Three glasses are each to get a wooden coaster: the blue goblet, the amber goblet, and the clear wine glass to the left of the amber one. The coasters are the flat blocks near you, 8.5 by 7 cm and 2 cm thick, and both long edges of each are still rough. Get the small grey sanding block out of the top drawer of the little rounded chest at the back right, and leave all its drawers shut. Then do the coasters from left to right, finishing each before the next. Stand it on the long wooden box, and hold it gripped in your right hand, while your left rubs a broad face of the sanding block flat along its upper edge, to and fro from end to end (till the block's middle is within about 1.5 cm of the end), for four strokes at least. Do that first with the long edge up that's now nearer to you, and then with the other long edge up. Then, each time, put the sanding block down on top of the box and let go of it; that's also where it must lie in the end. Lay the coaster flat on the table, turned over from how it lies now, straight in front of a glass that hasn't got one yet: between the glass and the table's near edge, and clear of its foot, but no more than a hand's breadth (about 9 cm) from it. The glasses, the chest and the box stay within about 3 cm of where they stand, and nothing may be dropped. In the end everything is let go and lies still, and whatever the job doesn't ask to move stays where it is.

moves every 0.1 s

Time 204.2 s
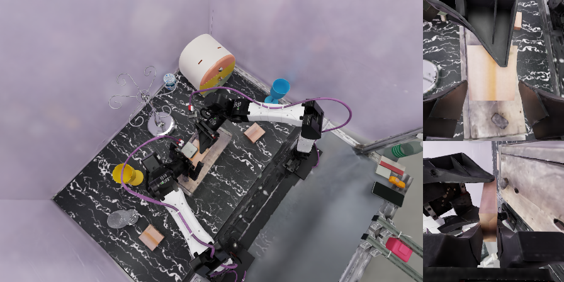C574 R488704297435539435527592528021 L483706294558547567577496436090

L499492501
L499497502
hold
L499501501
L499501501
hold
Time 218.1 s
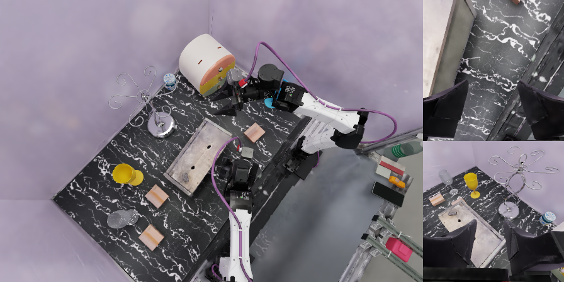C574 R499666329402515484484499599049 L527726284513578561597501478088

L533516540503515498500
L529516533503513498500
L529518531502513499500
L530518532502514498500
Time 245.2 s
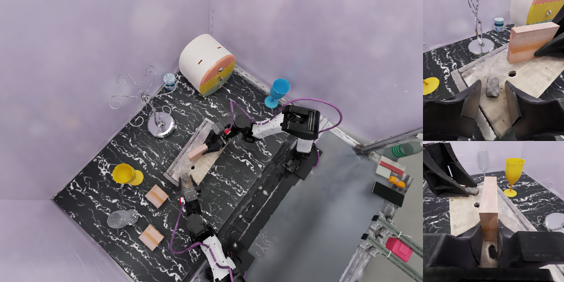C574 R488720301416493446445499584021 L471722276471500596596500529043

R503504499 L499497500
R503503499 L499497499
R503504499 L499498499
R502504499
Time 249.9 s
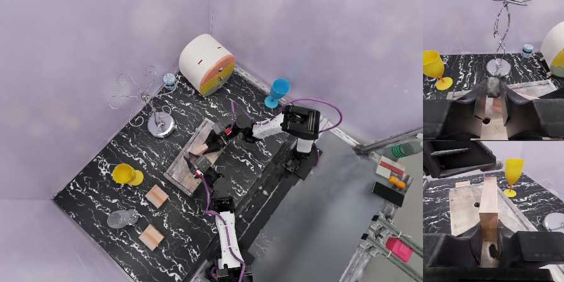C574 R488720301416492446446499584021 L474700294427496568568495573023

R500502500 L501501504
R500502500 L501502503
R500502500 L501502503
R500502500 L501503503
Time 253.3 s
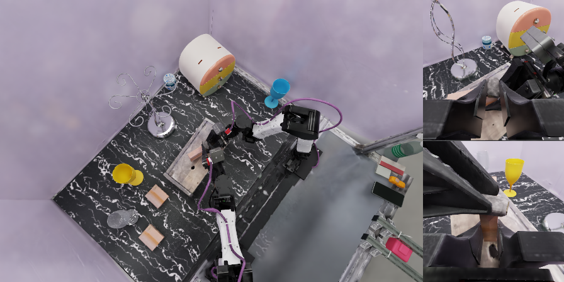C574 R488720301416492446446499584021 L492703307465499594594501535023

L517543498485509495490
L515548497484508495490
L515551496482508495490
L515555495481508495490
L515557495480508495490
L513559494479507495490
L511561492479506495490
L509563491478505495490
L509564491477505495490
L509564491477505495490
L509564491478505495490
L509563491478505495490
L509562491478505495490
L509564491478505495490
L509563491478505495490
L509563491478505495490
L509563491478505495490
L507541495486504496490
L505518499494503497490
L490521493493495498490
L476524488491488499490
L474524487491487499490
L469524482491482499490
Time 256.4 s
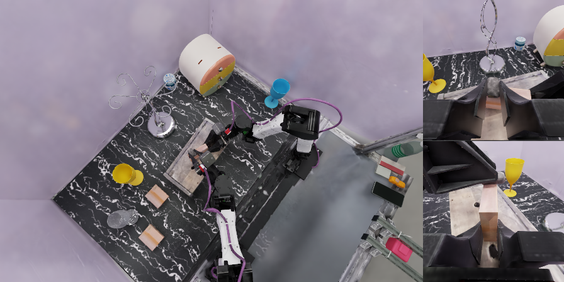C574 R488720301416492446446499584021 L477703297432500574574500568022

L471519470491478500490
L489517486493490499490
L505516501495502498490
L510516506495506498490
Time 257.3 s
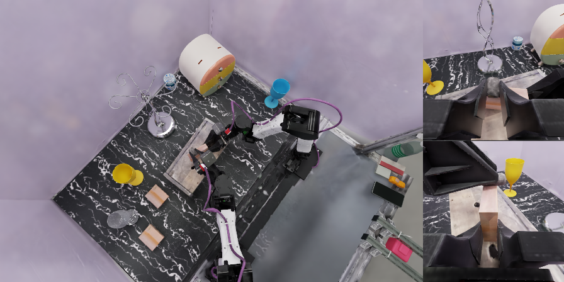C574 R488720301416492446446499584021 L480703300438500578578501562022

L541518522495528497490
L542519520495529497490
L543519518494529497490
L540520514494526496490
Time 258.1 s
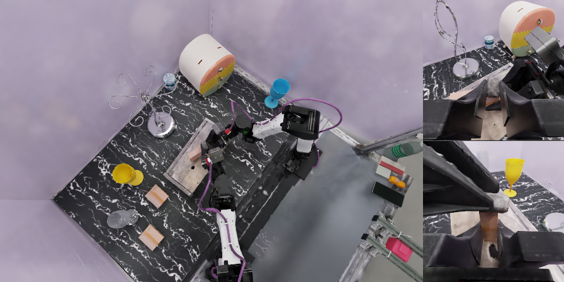C574 R488720301416492446446499584021 L491703306462499593593501538022

L476523486491487499490
L468523481491481500490
L460523476491475500490
L456522472491472500490
L457521469491471500490
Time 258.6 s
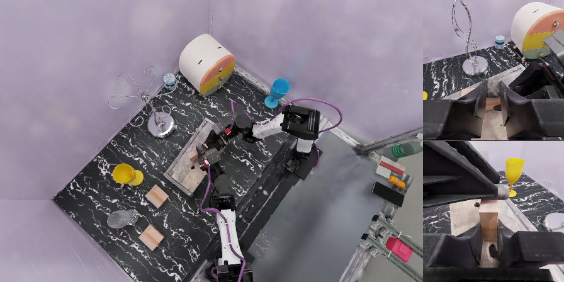C574 R488720301416492446446499584021 L485703303449500586586500551022

L458521467491471500490
L459520465491471500490
L461520464491471500490
L466519466491474500490
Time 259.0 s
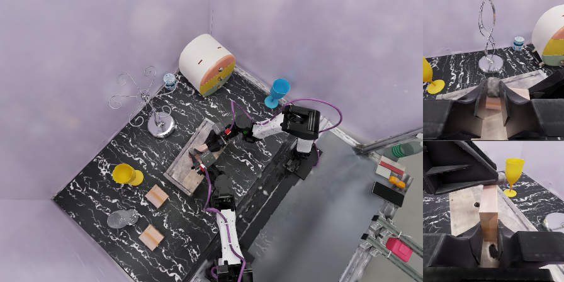C574 R488720301416492446446499584021 L478703298433500574574500567022

L470519468492477500490
L488518484493489499490
L505516500495502498490
L510516505495506498490
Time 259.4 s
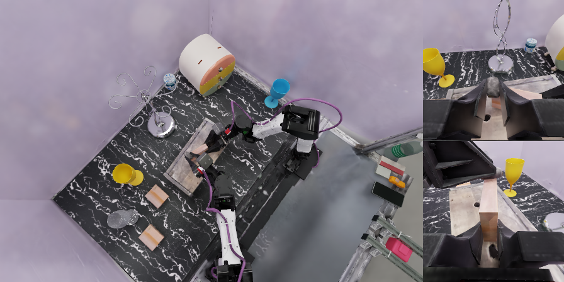C574 R488720301416492446446499584021 L475703295426500567567500574022

L519516513496514498490
L527516520496520498490
L534517524495526497490
L537517524495527497490
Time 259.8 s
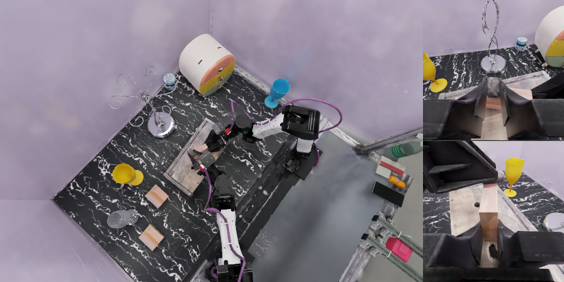C574 R488720301416492446446499584021 L478703298434500575575500566022

L538518522495528497490
L541518521495529497490
L542519519495529497490
L542519517495528496490
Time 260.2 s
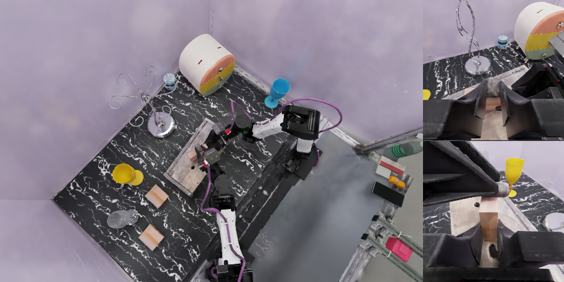C574 R488720301416492446446499584021 L485703303449499586586501551022

L539520513494525496490
L535520510494522496490
L513521501493509498490
L493523494492499499490
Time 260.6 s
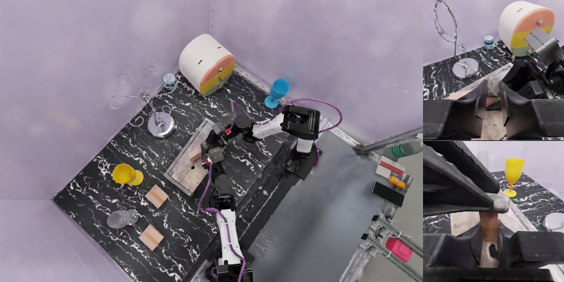C574 R488720301416492446446499584021 L491703306462499593593501538022

L485524491491494499490
L476523485491487500490
L467523480491481500490
L460523475491475500490
L457523471491472500490
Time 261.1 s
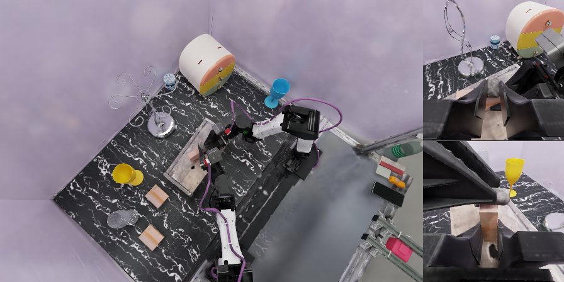C574 R488720301416492446446499584021 L487703304454500589589500546022

L456522469491471500490
L457521467491471500490
L460521465491471500490
L461520464491471500490
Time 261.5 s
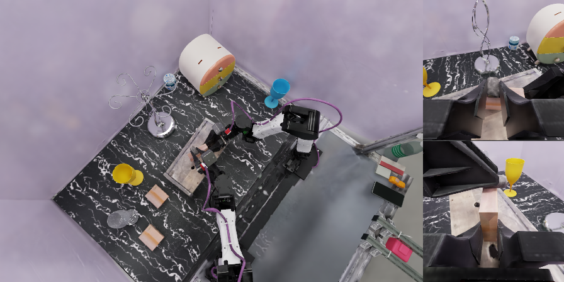C574 R488720301416492446446499584021 L479703299437500578578500563022

L465520465491474500490
L470519468491477500490
L477527472488483500490
L482534476485487499490
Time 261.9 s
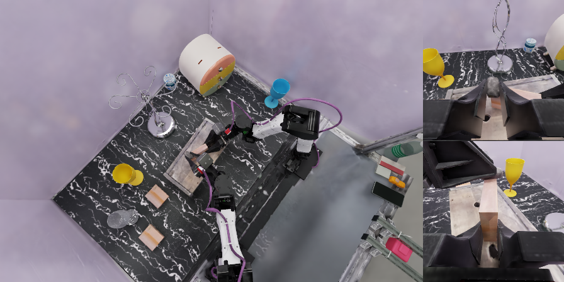C574 R488720301416492446446499584021 L475703295426500568568500574022

L487539479483491499490
L488544480481492499490
L488547479480492499490
L488550479478492499490
L489553478477492498490
L489552478477492498490
L491554480477493498490
L493555481477495498490
L494556482477496498490
L494556482477495498490
L494556482477495498490
L494556482477495498490
L494556482477495498490
L494556482477495498490
L494556482477495498490
L494556482477495498490
L494556482477495498490
L494550484479496498490
L495544485482497498490
L497530490488498499490
L499516494493499499490
L500513495494500499490
L501498493497499499490
L502484492500499499490
L502478491501498499490
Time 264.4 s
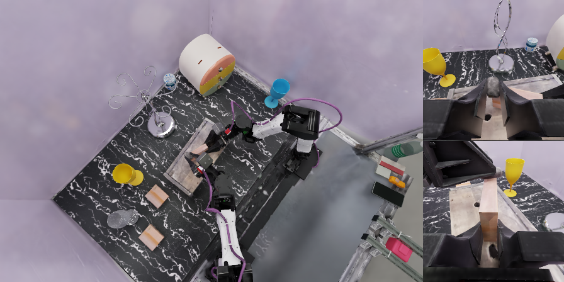C574 R488720301416492446446499584021 L474703294426501567567501574022

R501497500 L503471479502495499490
R501493500 L507469468502493499490
R501491500 L507475465500492499490
R499482503500499498490 L506484465499492499490
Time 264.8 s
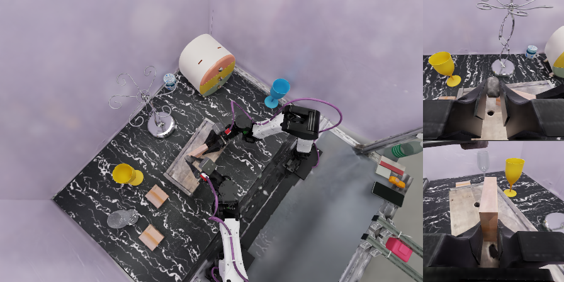C574 R488720301416493446446499584021 L477692288423497563563497577022

R498474506501499495490 L503495469497492499490
R496473514502496489490 L502505479495493499490
R496473520504494485490 L503509487495495499490
R499476528503492482490 L505512495495495499490
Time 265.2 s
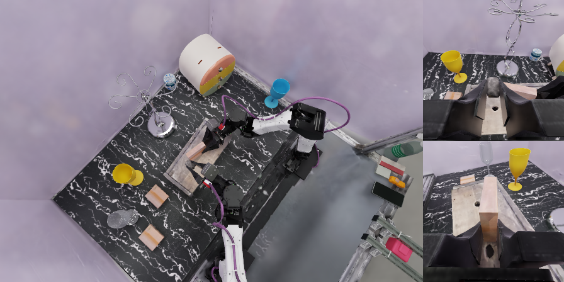C574 R487718303420505440441508580021 L478689283419497558558496581022

R503478533503492480490 L507512501496495499490
R511479534500492481490 L509511506496495499490
R517480532498491481490 L510510510497494499490
R524481527493489483490 L510505510498494499490
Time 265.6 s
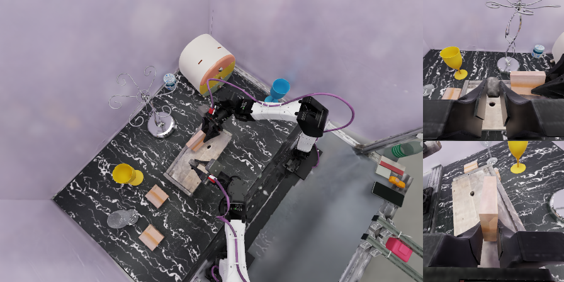C574 R489716315428522435440526575021 L481692285417499556556499583022

R526481522490488485490 L510503509500493500490
R530481518486488489490 L510502508500493500490
R532480517483489491490 L509503508500493500490
R532478515481492495490 L509502508500493499490
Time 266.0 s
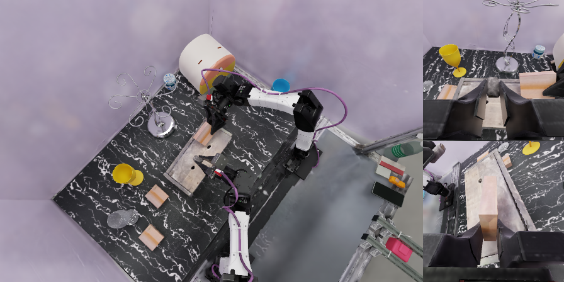C574 R497716323438524426442551564021 L485693289414499552552499586022

R529475514479494498490 L509501508500493499490
R523474509483495502490 L510502509499493500490
R514471507488496506490 L510504509499493500490
R505471503481499491490 L510506509499493500490
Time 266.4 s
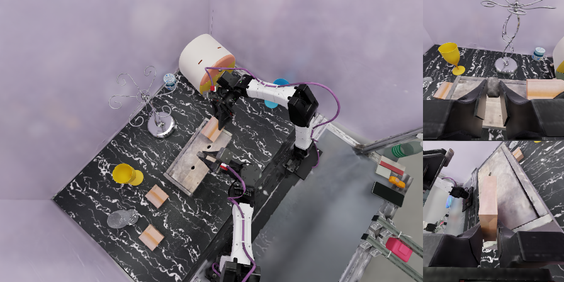C574 R505716327440514421450570551021 L488693293412499547547498588022

R501472501472502474490 L510505508498493500490
R498474500463504459490 L510504508499494500490
R498476500457506449490 L511503509498494500490
R498476500454507444490 L511505509498494500490
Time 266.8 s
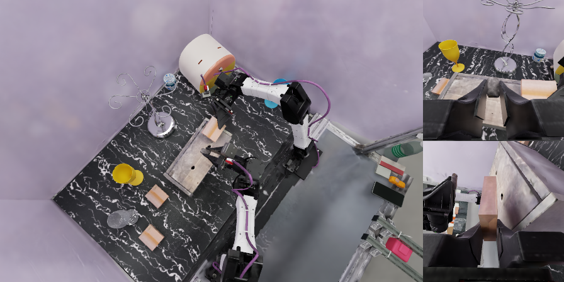C574 R506716326442512420488597523021 L492693296409499541541497591022

R497474500453507442490 L511505509497494500490
R496475501454507442490 L510506508497494500490
R496479501456507446490 L509506507497494500490
R497482502464506456490 L507506505496495501490
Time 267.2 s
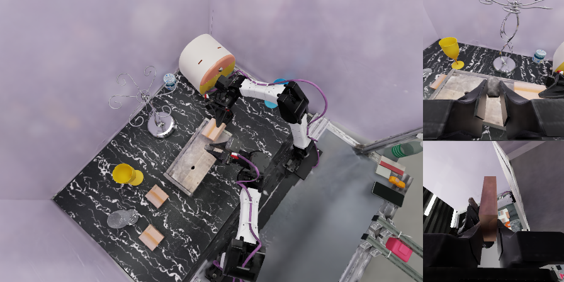C574 R506715325443511419547586479021 L495693300407499537537496593022

R497483502468506462490 L506506504496496501490
R495479504473505468490 L506506504496496501490
R495475504474505470490 L506504505497497501490
R496476502482504476490 L505504504497497501490
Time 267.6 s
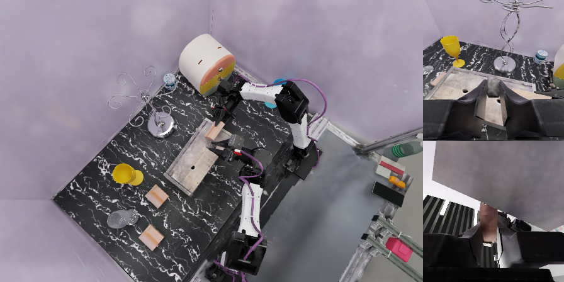C574 R506715326442508419573549453021 L497694301406499533533496594022

R498477501476504468490 L504505503496498501490
R498478500471505458490 L504504503496498501490
R498478501478504467490 L503503502497499500490
R498479500488503480490 L503504501497500501490
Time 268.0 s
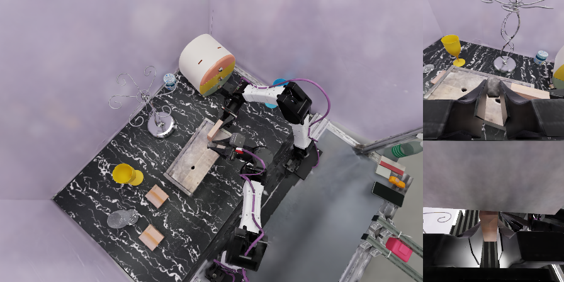C574 R506715326442506419581502442021 L498693302405499531531495595022

R498478501498502494490 L502505500496500501490
R498477501504501502490 L501506500496500501490
R498478500507501506490 L501507500495500501490
R498478500508500508490 L501507501495501501490
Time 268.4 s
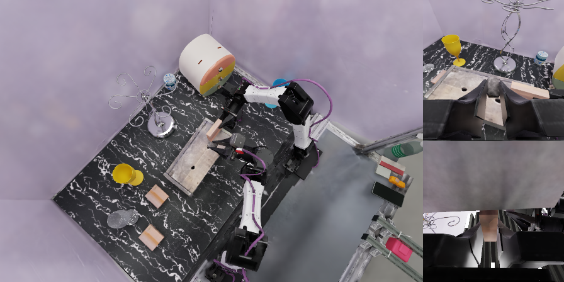C574 R506714326442507419581491441021 L498693302405500531531496595022

R499479500508500508490 L501507501495501501490
R500484500506500507490 L501505501497501501490
R499491501505500505490 L501503501
R498495501503500504490
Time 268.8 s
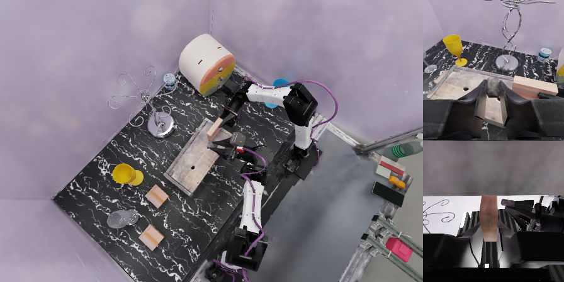C574 R506710326441508419581497441021 L498695302405500531531499595022

R498497501502500503490
R499498501502500503490
hold
hold
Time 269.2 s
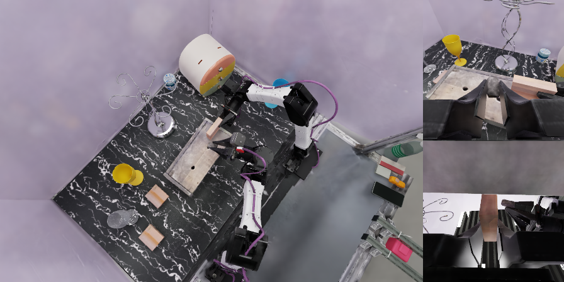C574 R505710326441508420581501441021 L498694302405500531531498595022

hold
hold
hold
L500502500
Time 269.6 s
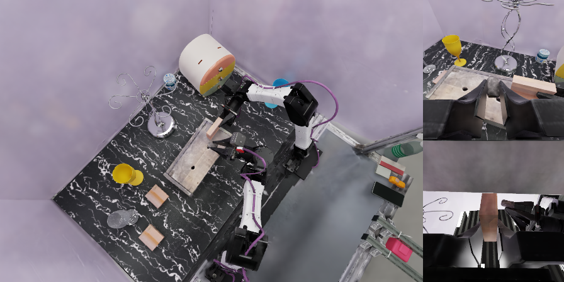C574 R505710326441508420581501441021 L498694302405500531531498595022

L500502500
L500502500
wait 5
R500501499 L498501505
R500503500 L497501510501501500490
R500506500 L493502521502502500490
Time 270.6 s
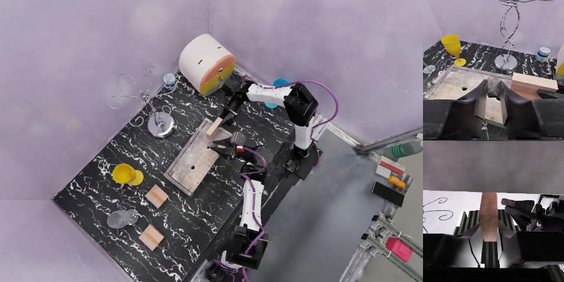C574 R505709326441508420581502441021 L498696303405500533533500595022

R501510500 L491500530504503499490
R501510499 L491494527505503499490
R501513499 L488493525506503498490
R501516499498500497490 L489494521506502498490
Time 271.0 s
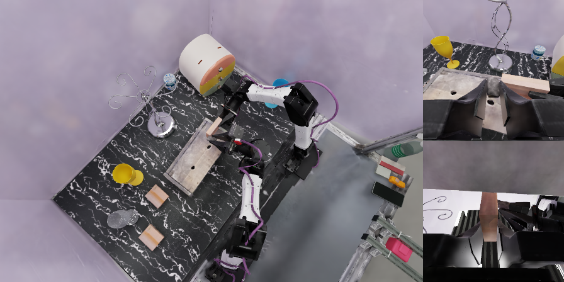C574 R505709326441508420581504441021 L497698310407499536536501593022

R501518499497500497490 L490494522507502498490
R501518499497500497490 L491494518507502498490
R501519496497499497490 L492497515506502499490
R501518493497498497490 L492498513507502499490
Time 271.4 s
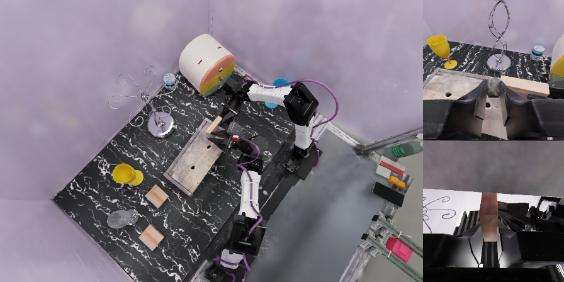C574 R505711328439509421579504439021 L496700313407500536536501593022

R502518493497498497490 L493499513507502498490
R502519492496498497490 L493500513507503498490
R502518491495497498490 L494499512507503498490
R502518491495497498490 L494501512507503499490
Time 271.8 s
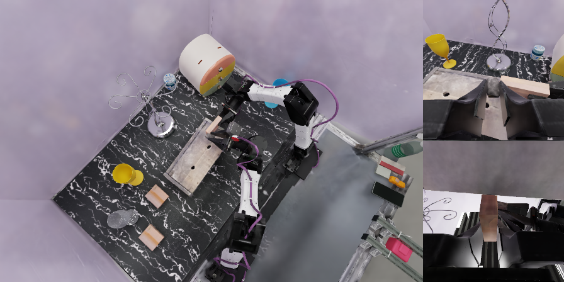C574 R505712329438511422579504439021 L496701314406500535535500594022

R502518491495497498490 L494502512507503499490
R502517490495497498490 L494502511507503499490
R502516489495496498490 L494500510506503499490
R503515488494496498490 L495499509505503499490
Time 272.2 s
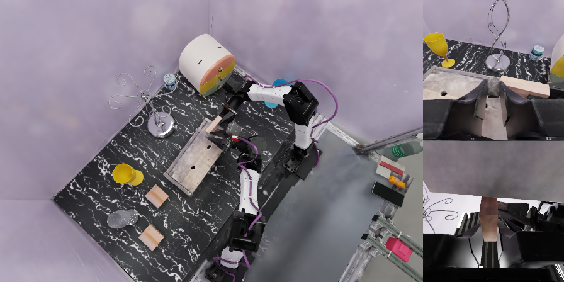C574 R505713330438511422578504438021 L496703314406499535535499594022

R503514488494496498490 L495498509505503499490
R502513488495496499490 L495497509505503499490
R502513488495496499490 L495497509505503499490
R502513488495496499490 L495497509505503499490
R502512488495496499490 L495497509505503499490
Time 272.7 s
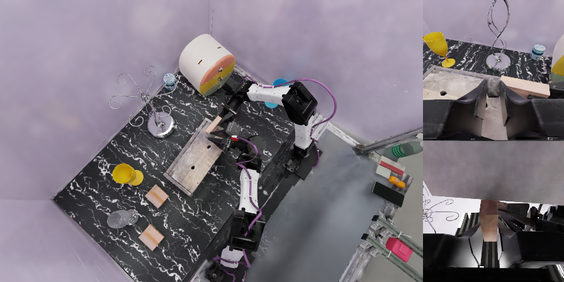C574 R505714330438511422578504438021 L496703315406499535535500594022

R503510488495496500490 L495494508506503499490
R503509488496496500490 L495493508506503499490
R503509488496496500490 L496493508506503499490
R503510488496496500490 L495493508506503499490
R502510488496496500490 L495493508506503499490
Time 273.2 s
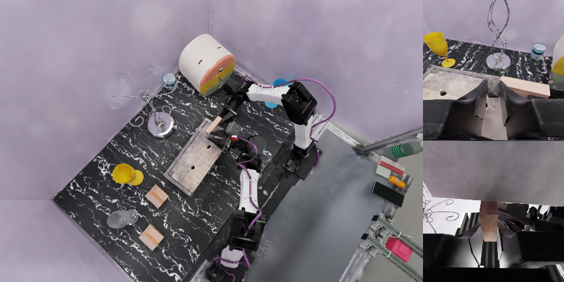C574 R505714330438511422579504438021 L496704315406500535535500594022

R502511488496496500490 L495493508506503499490
R502513488496497499490 L495493508506503499490
R502512488496497499490 L495493508506503499490
R502512488496497499490 L495493508506503499490
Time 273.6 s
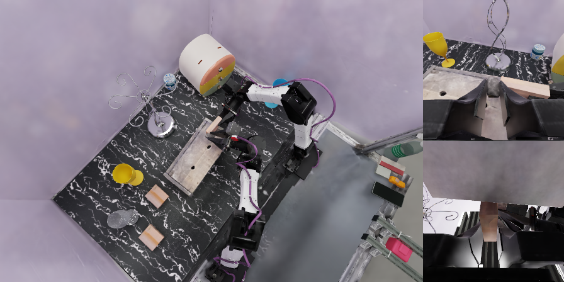C574 R505715330438509422579504438021 L496704315406499535535500594022

R502512488496497498490 L495493507506503499490
R501512488497497497490 L496493507506503499490
R502512488497497497490 L497493506506503499490
R502511488497497497490 L498494506505502499490
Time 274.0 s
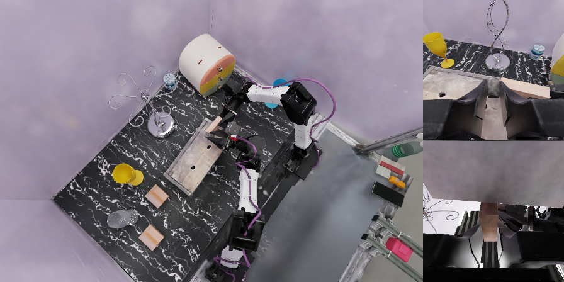C574 R505715330438508422579504438021 L495704315407499536536499593022

R502511488498497498490 L498494506505502499490
R502511488498497498490 L498494506505502499490
R502511488498497498490 L497493509506503499490
R501511488498497498490 L496493512506504499490
R502511488498497498490 L496492515506504499490
R502511488498497498490 L495492518506505499490
R502511488498497498490 L494491520506505499490
R502511488498497498490 L494491521506506499490
R501511487498497498490 L495491520506506499490
R501511486498496498490 L496492518506506499490
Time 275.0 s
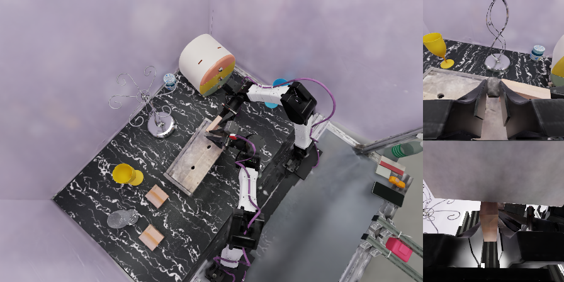C574 R505715330438508422578502438021 L494704316406499535535500594022

R501511486498496499490 L497492518506506499490
R502511486499496499490 L497492518506506499490
R502511486499496499490 L497492517506506499490
R502510486499496500490 L497492517506506499490
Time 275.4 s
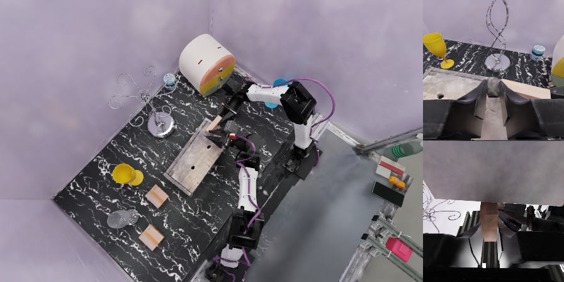C574 R505715331438508422578501438021 L494704316406499535535500594022

R502510486500496500490 L497491517506506499490
R502510486500496500490 L497491517506506499490
R502510486500496500490 L498491518506507499490
R502510485500497500490 L498491520507507499490
